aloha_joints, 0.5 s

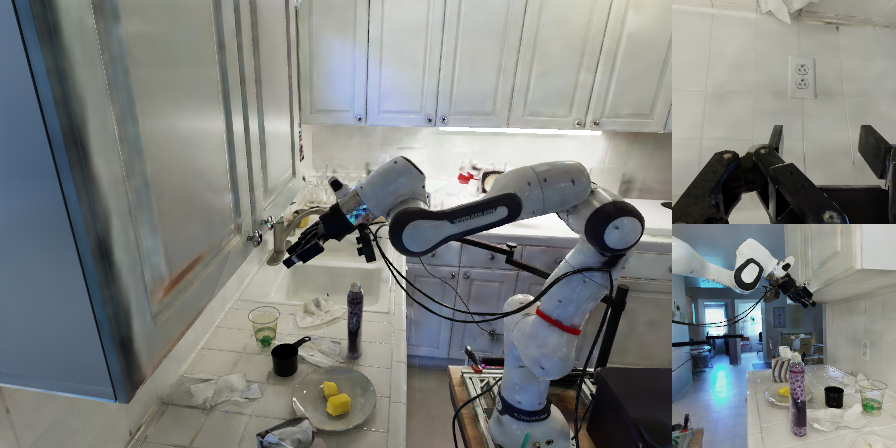R joints -4 -27 4 -130 8 157 -5, 596 14 406, 79 2 -61, -1 100 2, 56. Camera 473 861 820, 2 -93 -37, -100 -2 0
[-0.067, -0.465, 0.076, -2.276, 0.137, 2.737, -0.090, 0.67]

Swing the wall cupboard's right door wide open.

[-0.248, -0.577, 0.344, -2.091, -0.027, 2.563, 0.258, 0.67]
